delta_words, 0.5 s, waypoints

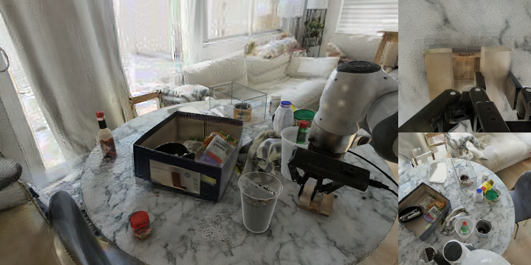R 267 452 509, -7 99 13, -86 -12 50, 26. Camera 491, -2 46 89, 100 3 0

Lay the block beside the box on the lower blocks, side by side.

R right 7 down 6 near 3 ccw 1 close 22
